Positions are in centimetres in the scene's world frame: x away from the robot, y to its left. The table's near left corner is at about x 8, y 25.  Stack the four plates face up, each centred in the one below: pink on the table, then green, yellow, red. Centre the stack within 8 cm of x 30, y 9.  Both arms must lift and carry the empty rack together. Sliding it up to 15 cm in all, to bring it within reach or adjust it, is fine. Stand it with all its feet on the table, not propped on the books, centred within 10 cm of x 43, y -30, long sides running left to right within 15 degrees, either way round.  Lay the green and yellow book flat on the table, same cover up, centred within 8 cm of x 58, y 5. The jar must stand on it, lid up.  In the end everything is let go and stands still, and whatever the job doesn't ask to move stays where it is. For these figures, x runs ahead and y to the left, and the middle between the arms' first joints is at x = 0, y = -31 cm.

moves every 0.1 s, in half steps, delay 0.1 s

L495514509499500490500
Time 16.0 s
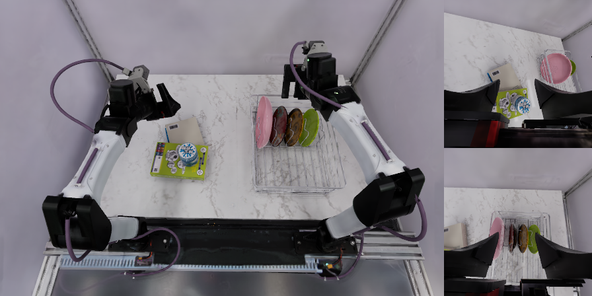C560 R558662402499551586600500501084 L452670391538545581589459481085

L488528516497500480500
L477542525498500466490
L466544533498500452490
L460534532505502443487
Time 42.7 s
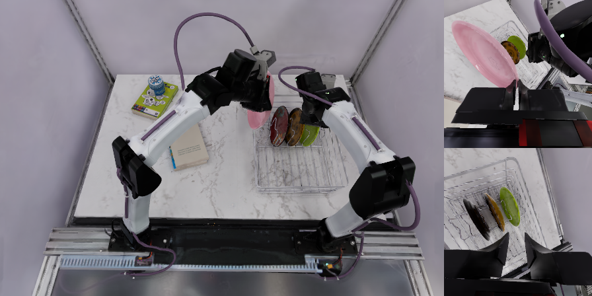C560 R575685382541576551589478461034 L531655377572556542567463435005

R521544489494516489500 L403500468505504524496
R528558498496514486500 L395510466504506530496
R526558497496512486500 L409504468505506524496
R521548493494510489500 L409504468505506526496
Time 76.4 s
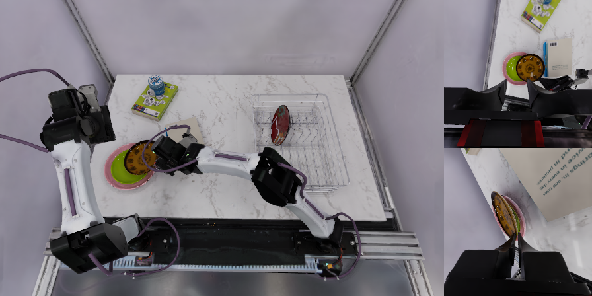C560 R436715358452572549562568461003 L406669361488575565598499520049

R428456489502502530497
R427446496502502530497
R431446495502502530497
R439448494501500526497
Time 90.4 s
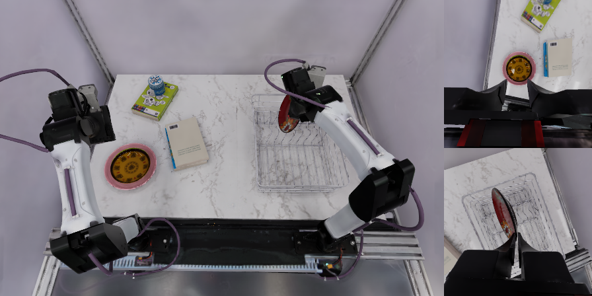C560 R562674385533568565592493461003 L406669361488575565598499520049

R421434482523500521497
R415454479515500524497
R417464481512500527497
R413474483508500527497
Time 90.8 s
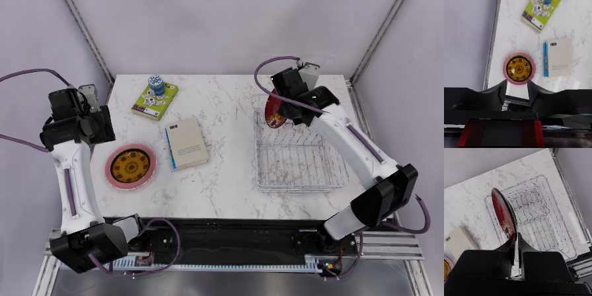C560 R550668383525565572593505464003 L406669361488575565598499520049

R436484488505500522497
R430492489501498522497
R423494486501496524497
R407492484502492528497
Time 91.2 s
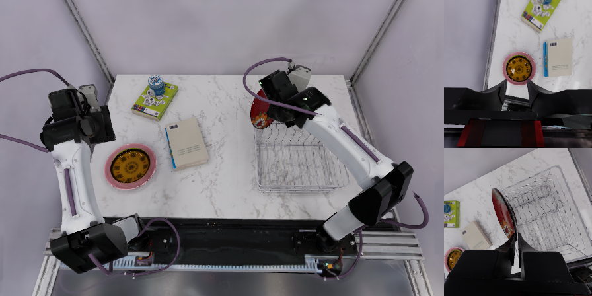C560 R540668381517567572593514465003 L406669361488575565598499520049

R422490486501494524497
R420490488501494526497
R416490493502494530497
R402494489500490532497
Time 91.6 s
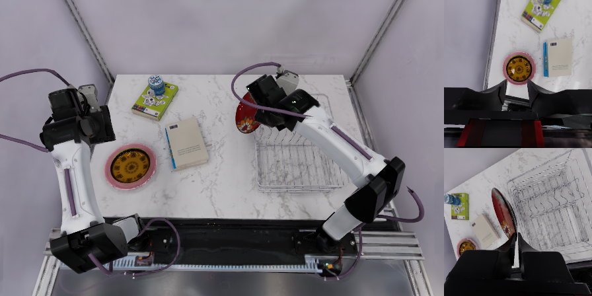C560 R529670378508570571592522468003 L406669361488575565598499520049

R416490493502492528497
R412492493500490530497
R408492494500490532497
R394494492501488536497
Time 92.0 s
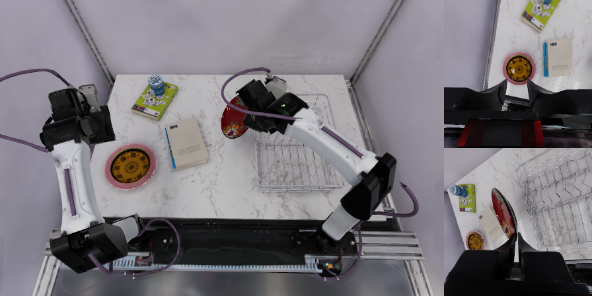C560 R519674375498573568591529471003 L406669361488575565598499520049

R410490494502490530497
R408494494500490530497
R406500492498488533497
R396506490497486535497
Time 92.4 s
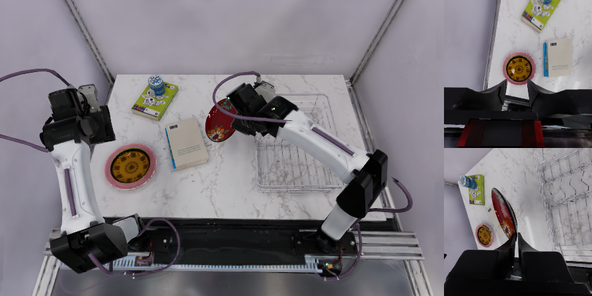C560 R507676374487574565589539474003 L406669361487575565598499520049

R410502492498488531497
R410508488496488529497
R407514486494488529497
R397520483492486531497
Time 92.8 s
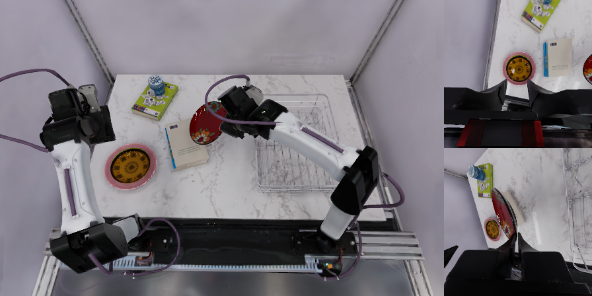C560 R496678372474574562585548478003 L406669361487575565598499520049

R413516485493486527497
R411516484493486527497
R409514484496488529497
R397516483494486533497
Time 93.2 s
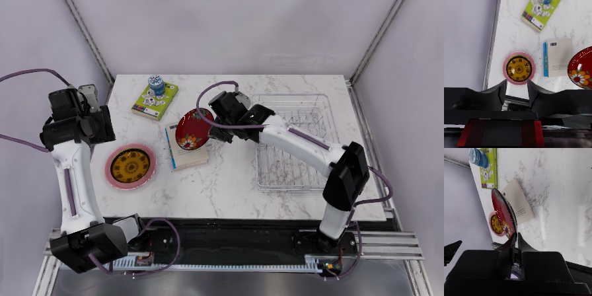C560 R485683370464575556581555479003 L406669361487575565598499520049

R413512483496488529497
R411514484496488529497
R409512484496490529497
R395514482496488533497
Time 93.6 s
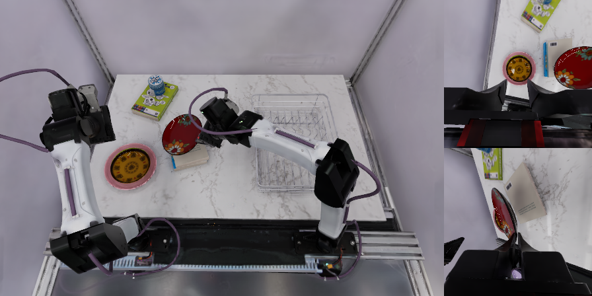C560 R475689368455573551577561480003 L406669361487575565598499520049

R411508482497490527497
R411508482498490529497
R409502482498492531497
R397504483496492533497
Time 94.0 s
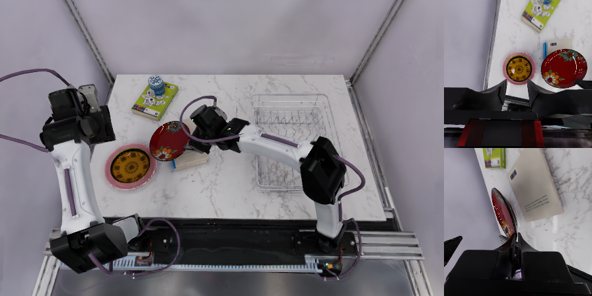C560 R464695366447571547572566480003 L406669361487575565598499520049

R413502485497492527497
R409500482498492529497
R403486487500494532497
R388478489503494538497
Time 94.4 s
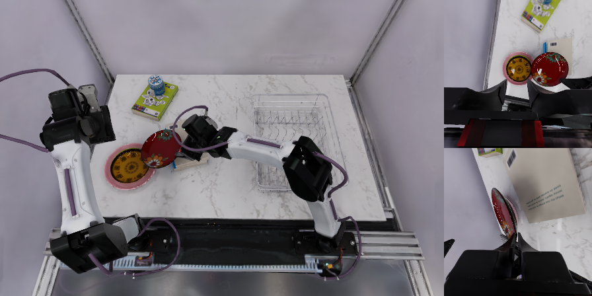C560 R456704363443571542569569478003 L406669361487575565598499520049

R402468489504494534497
R401474487502494532497
R401476487502496532497
R393476488502496534497
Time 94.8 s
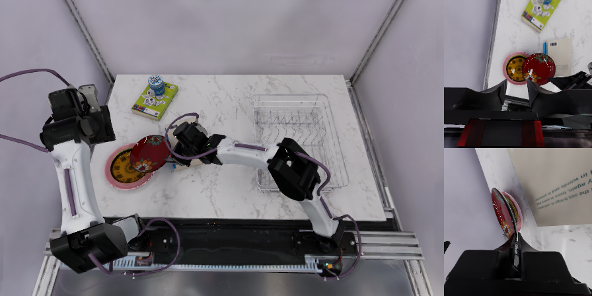C560 R445709361437567540564573478003 L406669361487575565598499520049

R407476486502496530497
R417476485502496528497
R426468488502498528497
R427460494504498528497
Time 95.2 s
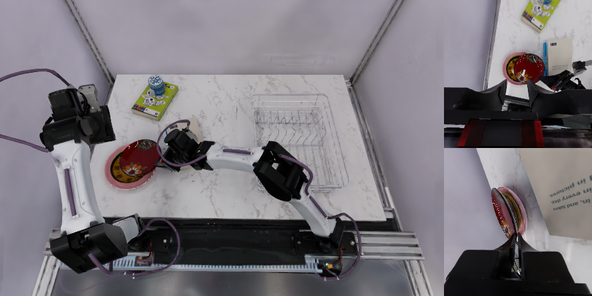C560 R436715359434564538560576476003 L406669361487575565598499520049

R432460493504498528497
R438460490503496524497
R446458491503496524497
R448456491505496522497
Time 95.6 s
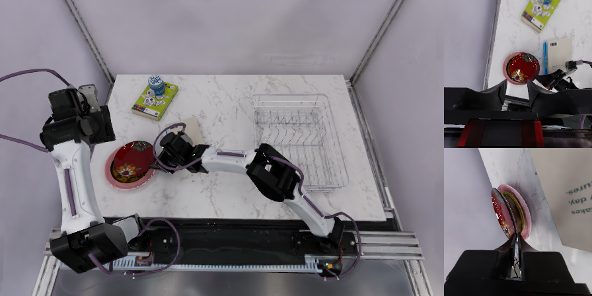C560 R430717359431562538556579475003 L406669361487575565598500520049

R450456490505496522497
R448456491505496522497
R450458488505496522497
R456456490505496520497
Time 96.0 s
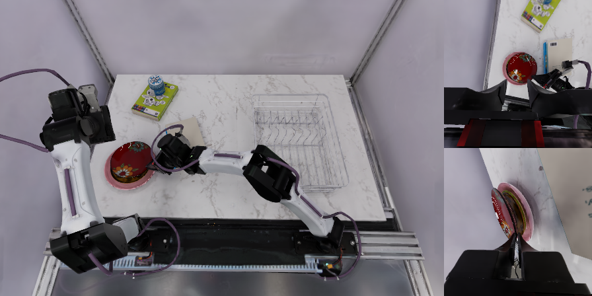C560 R427718359430560537555580474003 L406669361487575565598500520049

R463454493504496518497
R465450495504496518497
R467448494506496517497
R469450494506496517497
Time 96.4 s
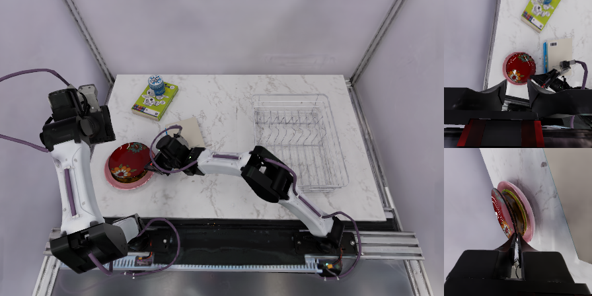C560 R426719358429560537554580474003 L406669361487575565598500520049

R471454494506496515497
R473456493504496516497
R479466495504496512497
R490482497501498506497
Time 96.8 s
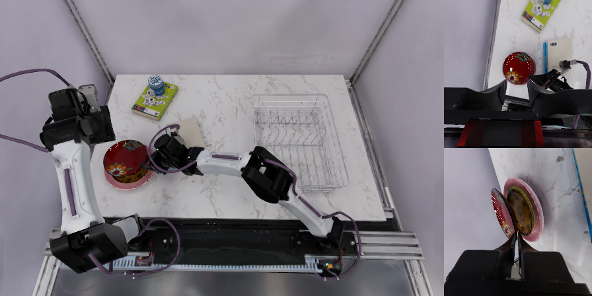C560 R423714358425555537550584476003 L406669361487575565598500520049

R498496500
hold
R502504502
R502506502
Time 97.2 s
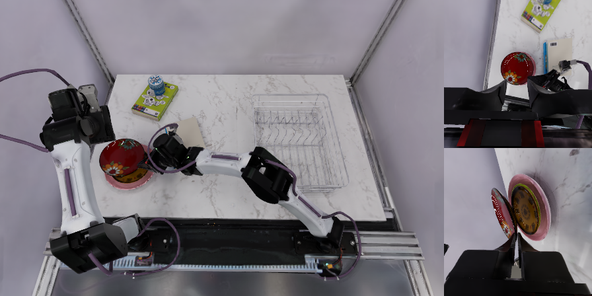C560 R422712357424553537548585477003 L406669361487575565598500520049

R506518499501500492497
R510530499502500486497
R514548496503502479497
R517562494503500473497
R517568494503500475497
R516570496503500479497
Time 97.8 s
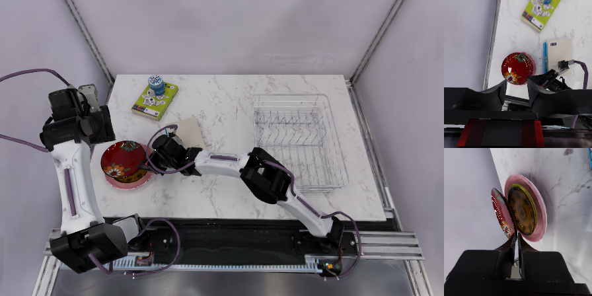C560 R422716357426556537551583477003 L406669361487575565598500520049

R512548500504502485514
R509528505504502487511
R507514505507502491510
R507510505507502491500
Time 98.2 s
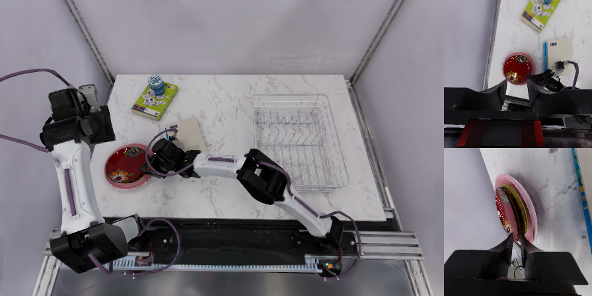C560 R422721356428559536554581476014 L406669361487575565598500520049

R522508495505502489500
R535500489505500489500
R561486488506500487506
R586466491508498487506
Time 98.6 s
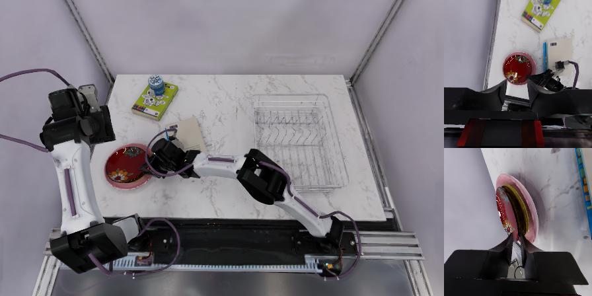C560 R423722356429560536555580476015 L406669361487575565598500520049

R568446499511498492505
R571434517515496492500 L520502497
R577450532517492490500 L538506495504502499500
R602476539513492480500 L554508493
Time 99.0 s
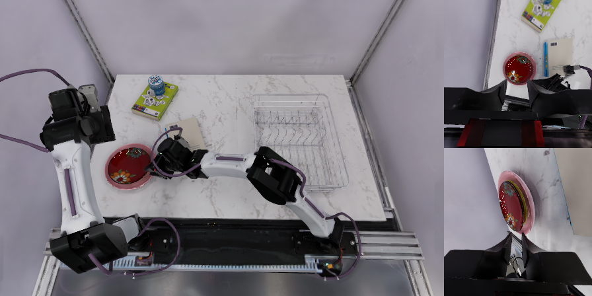C560 R430715353428559537556580480020 L407669361487575565598500519049

R613482546513490478500 L571510491506502499500
R614478541515488478500 L578510492508498499500
R613476531515486476500 L584514493508496499500
R593486514511486478500 L558512494508490497500
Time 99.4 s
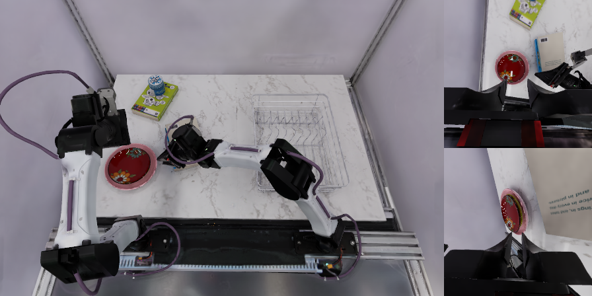C560 R442710362430560539560579487020 L420671359492574567599501512049

R592492512509486477506 L552510497508488499500
R598498511509486475506 L556512499510486499500
R611502516508486471500 L572516496510490499500
R599502513507488475500 L556512499508490499500
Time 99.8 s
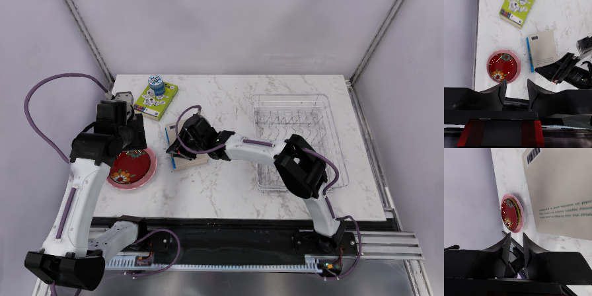C560 R452705367431560540564577495025 L432672358493572569600501509049

R601496515507488477500 L550510499510486499500
R602498511507486475500 L553510501510484499500
R612502511507484473500 L570518499510488501500
R598506507505488475500 L555518501508488499500
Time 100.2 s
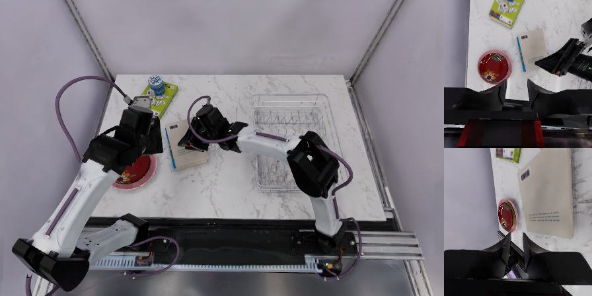C560 R462701372433562541568573501025 L443673356495569572600500506049

R600506509505486477505 L551520503508486501500
R601508505505486477505 L553518503510484501500
R612508505505484475500 L571518501510488501500
R599508503503486477500 L557518503508490501500
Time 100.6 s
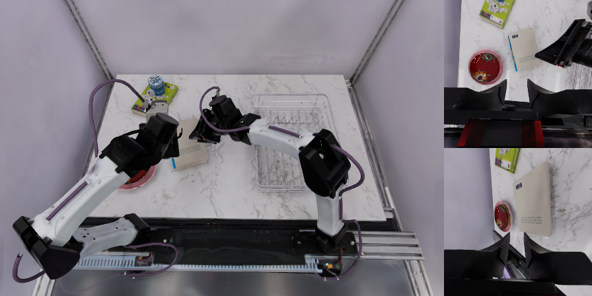C560 R473698378434563542571570508029 L455676355496567574600500505049

R599504503505486477500 L553514505510488501500
R599506501505484477500 L557510505514488500500
R607506502505482477500 L573510502514490500500
R595510500503486479500 L563506504512492498500
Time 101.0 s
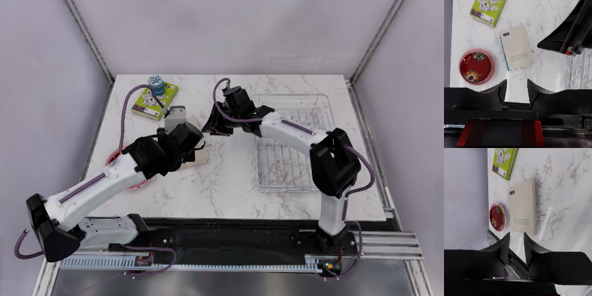C560 R483695383436564543575565514030 L466680354496566575600502504049

R597510499503486479507 L560498508514490496500
R596512495503484479507 L564492508517490494500
R605510498503482477505 L579492506518492496500
R592510494501484480500 L567496503516494496500
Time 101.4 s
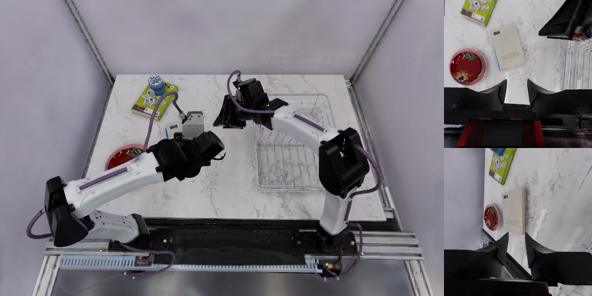C560 R494693388438564544577560521036 L477682352496564577600503503049

R592506496504484481500 L565496505514492498500
R588502496504482483500 L566494507516492496500
R597494503506482483500 L581492505518494498500
R585492499506484485500 L563498502514494500500
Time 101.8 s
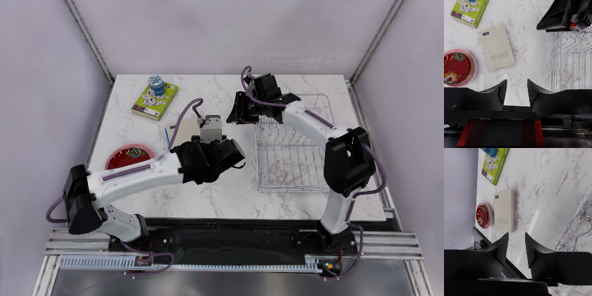C560 R506694392440567544580555526036 L489684352498561579600502501049

R583486503506484485507 L561498504514494500500
R581482501508482487507 L563494506516494498500
R590478506510480487505 L579492502516496498500
R579486502507484489500 L563494500514496500500
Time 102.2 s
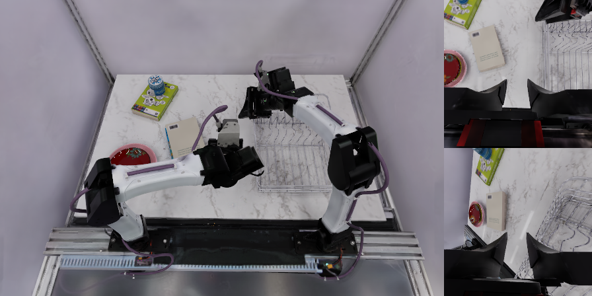C560 R517693397441567545581549532042 L501686351499559581600501500049

R581490501506484487500 L563496500514496500500
R577492500504482487500 L561496502514496500500
R585492505506480485500 L575496500516496502500
R572500498502482488500 L557500501513496504500
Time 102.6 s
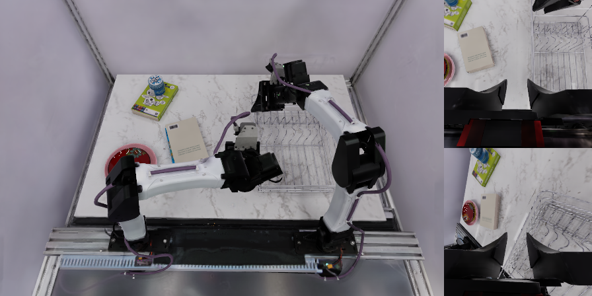C560 R529689403442566548581543539042 L513686350502556583600499499049

R577514500500484486505 L542518500511496507500
R576526496496482484505 L529530502511496507500
R585526503496480484500 L534540501513496504500
R572524498496484488500 L533532502512498502500
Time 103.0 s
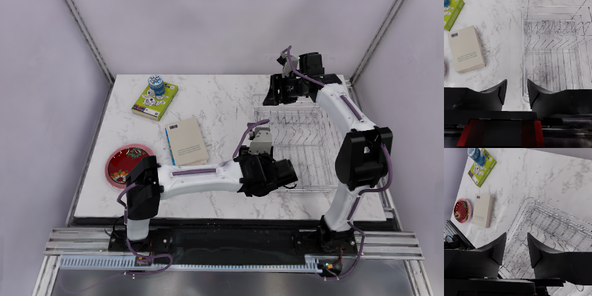C560 R540686408443565550581535546047 L522691349501554584600501498049

R574524498496484488500 L523516503510496501500
R572524495496482488500 L509494507510496499500
R581520503498480488500 L501484510510494499500
R568524497497482490500 L499486508510496499500
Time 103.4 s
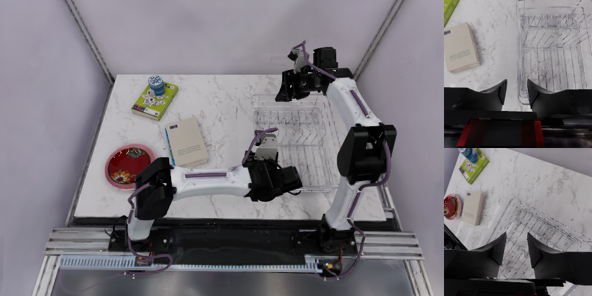C560 R551685413445565552581528551047 L525695348502554584600502497049

R572526495496484488500 L499486508510496499500
R568526493496482488500 L497488508508496501500
R577522500498480488500 L497490506508496501500
R564524494495484493500 L496494503506496501500
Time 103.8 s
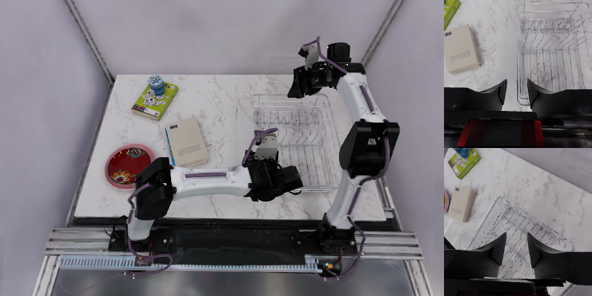C560 R562685418447566553580520556047 L526694349502551586600501498049

R570528493495484493500
R567530491495482493500 L498504498
R575526500497480490500 L498506498
R559526492495484493500 L498506498
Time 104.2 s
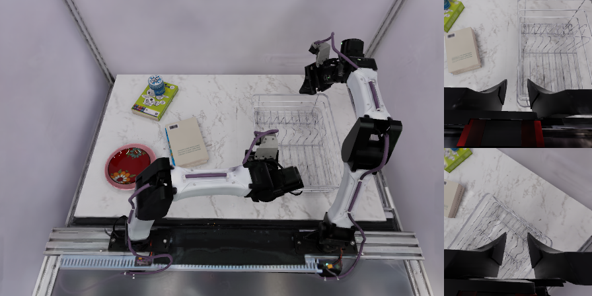C560 R574685423448566555579512560047 L526693349500549587600500499049

R561530490493484493500 L498502498
R559532488493482495500
R564528496495482495500
R559532490494484497500
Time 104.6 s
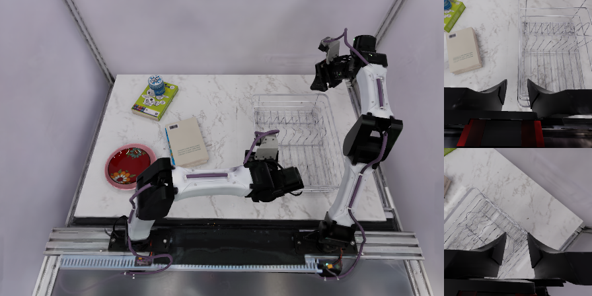C560 R585685428450566557577503564047 L525694349500549587600502500049

R544544482490488499500
R524548481488488502500
R512548482488488504500
R508544485488488504500
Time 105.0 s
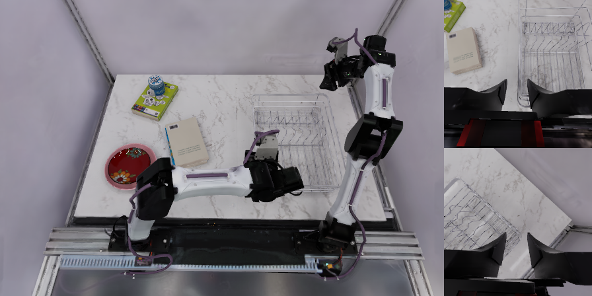C560 R593687431451566557575498566047 L525694349500549587600502500049

R510542483488490504500
R512538480487492506500
R509534479487494506500
R509534479487494506500
